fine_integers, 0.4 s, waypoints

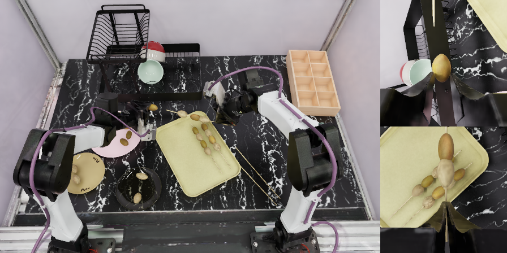R 384 -130 128, 22 69 -70, 95 -30 0, 2. L 458 111 111, 50 -77 -40, -46 17 -87, 22. Camera -151 -25 956, 53 -1 -85, -4 -100 -1
38396,-12953,12846,-20388,-15030,-8682,152,45843,11127,11095,-10623,22787,-16205,2247

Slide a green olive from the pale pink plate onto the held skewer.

38441,-12965,12840,-20373,-15102,-8727,0,45049,9051,11863,-9202,22780,-17081,2056
